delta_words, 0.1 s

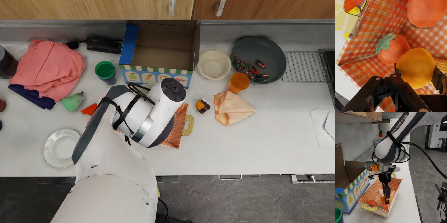R -115 739 176, -39 92 -5, 86 38 33, 46. Camera 795, 0 95 30, 100 -1 0

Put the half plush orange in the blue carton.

R right 19 up 41 away 12 tipaway 3 cw 1 tipright 2 close 41
